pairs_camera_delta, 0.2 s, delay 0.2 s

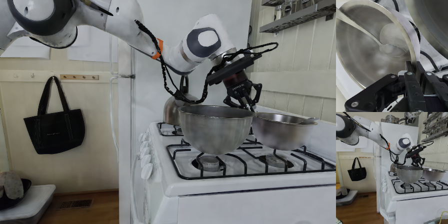R 278 7 616, 45 89 2, -77 38 51, 8. Camera 251, 4 -98 -17

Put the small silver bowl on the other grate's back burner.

position x=+6 y=+3 z=+1 rotation rx=+0.0 ry=+0.7 rz=-1.3 grip=+22
